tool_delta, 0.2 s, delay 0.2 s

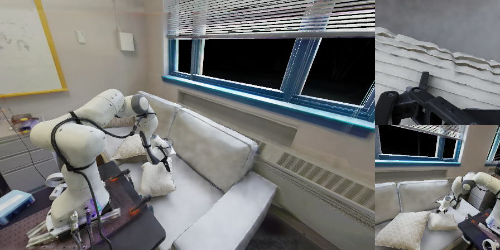R -127 885 968, 29 95 14, 38 2 -92, 85. Camera 998, 2 44 90, 100 -4 0

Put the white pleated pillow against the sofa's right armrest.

R459527501497494504500
